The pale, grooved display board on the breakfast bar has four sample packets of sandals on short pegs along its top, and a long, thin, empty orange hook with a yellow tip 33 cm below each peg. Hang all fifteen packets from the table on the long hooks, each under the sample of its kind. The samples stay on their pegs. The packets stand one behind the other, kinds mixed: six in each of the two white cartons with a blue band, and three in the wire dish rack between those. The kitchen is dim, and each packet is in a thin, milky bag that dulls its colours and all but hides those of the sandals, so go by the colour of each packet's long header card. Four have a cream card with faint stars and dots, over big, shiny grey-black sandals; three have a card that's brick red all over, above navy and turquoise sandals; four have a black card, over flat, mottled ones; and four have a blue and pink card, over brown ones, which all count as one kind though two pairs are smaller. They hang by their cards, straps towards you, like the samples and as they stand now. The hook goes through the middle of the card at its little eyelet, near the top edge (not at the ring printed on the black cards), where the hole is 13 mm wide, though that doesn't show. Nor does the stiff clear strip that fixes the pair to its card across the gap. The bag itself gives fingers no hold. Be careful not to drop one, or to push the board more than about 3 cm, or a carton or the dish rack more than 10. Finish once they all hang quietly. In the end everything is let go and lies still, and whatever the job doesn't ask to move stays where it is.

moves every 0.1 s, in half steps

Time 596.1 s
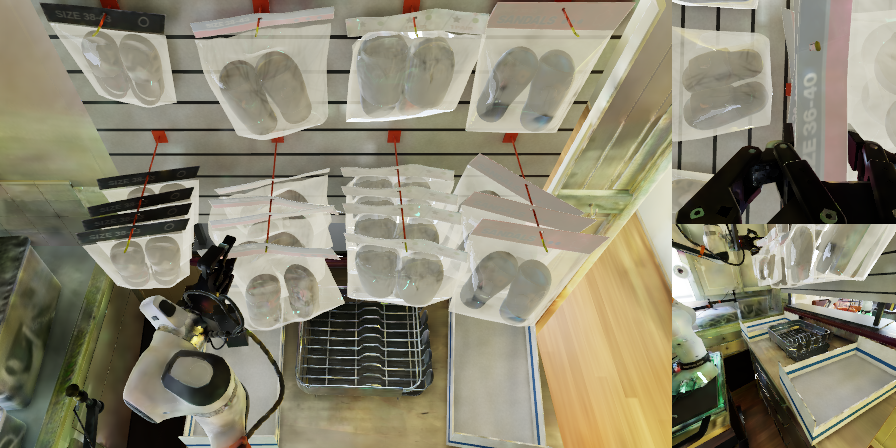C554 R452711392534499594502600500040e487724230

R500502512
R501502525
R501502535500490500490
R498500539500484500490
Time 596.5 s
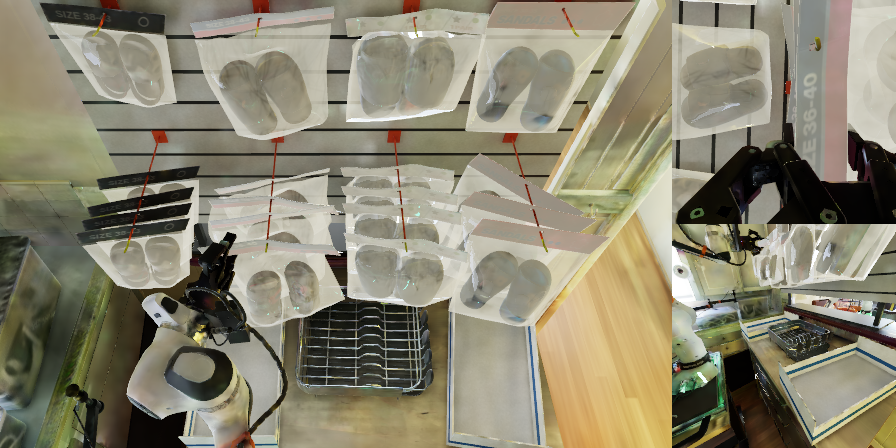C554 R452711395531499595502600501040e487724232

R499500529498484501490
R503498524498490501490
R500496519
R497496518
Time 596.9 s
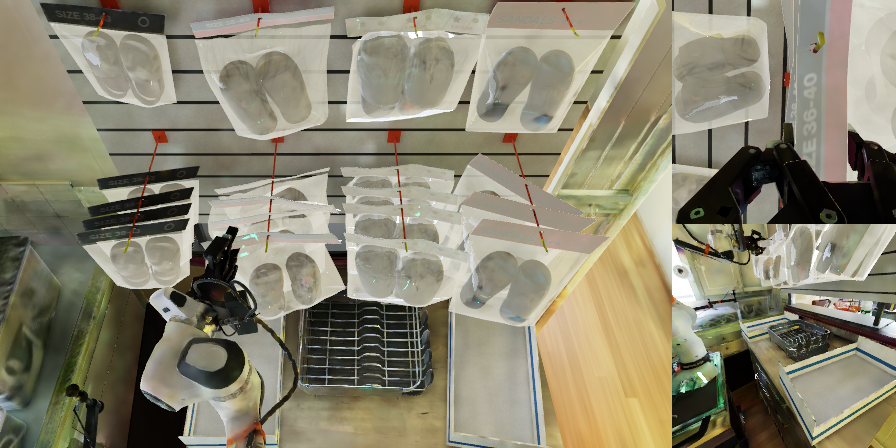C554 R452712399527499596502600500040e488723234

R497496521
R498496523
R498496520
R498496515
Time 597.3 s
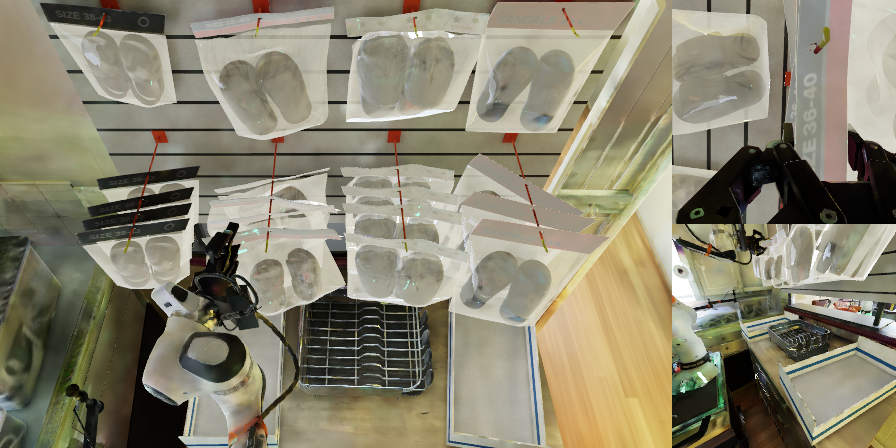C554 R452711401526500596502600500040e488723237

R496498509
R496498505
R495498503
R497498502
R497498502
